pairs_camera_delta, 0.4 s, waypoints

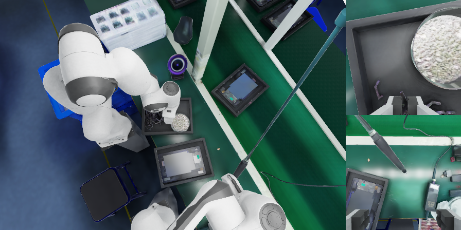R 242 321 704, 2 27 96, 47 85 -25, 78. L -11 -36 1048, -1 27 96, -15 95 -27, 6. Camera 1072, 0 -27 -96

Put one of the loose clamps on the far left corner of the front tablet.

L: position x=+81 y=+124 z=-34 rotation rx=+0.1 ry=-2.7 rz=-11.0 grip=-1
